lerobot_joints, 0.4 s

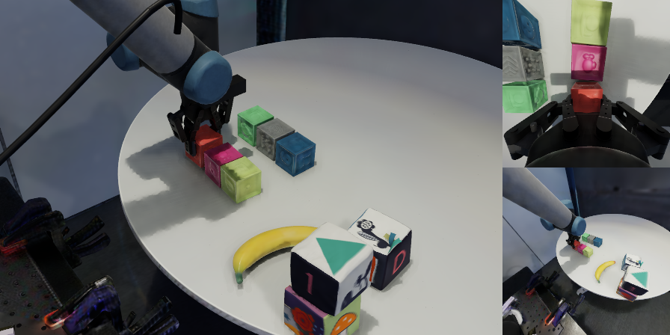R joints -178 -59 111 -141 -90 91, 556 152 41, 0 0 -100, -100 -1 0, 45. Camera 40 -646 719, 49 62 -62, 78 -62 0
{"j1.pos": -178.2, "j2.pos": -59.1, "j3.pos": 110.7, "j4.pos": -141.3, "j5.pos": -90.1, "j6.pos": 91.2, "grip.pos": 53}

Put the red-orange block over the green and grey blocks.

{"j1.pos": -178.1, "j2.pos": -62.1, "j3.pos": 109.9, "j4.pos": -137.8, "j5.pos": -90.3, "j6.pos": 91.2, "grip.pos": 7}
